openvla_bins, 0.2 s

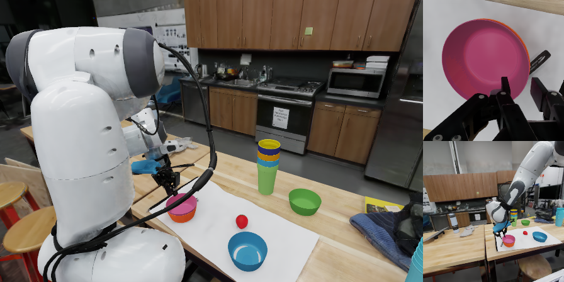R -156 203 894, 27 91 30, -81 5 58, 31. Camera 647, -4 -90 -43

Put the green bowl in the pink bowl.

152 125 126 128 123 125 121
